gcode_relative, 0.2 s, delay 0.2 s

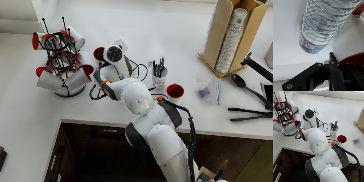R 834 -454 97, 55 -43 -72, 73 66 16, 8. Camera 19 321 1245, 37 -47 -80, -78 -62 0

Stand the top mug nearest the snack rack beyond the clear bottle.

G91 G1 X0.6 Y-0.2 Z0.4 A0.0 B0.0 C0.0 S0.0
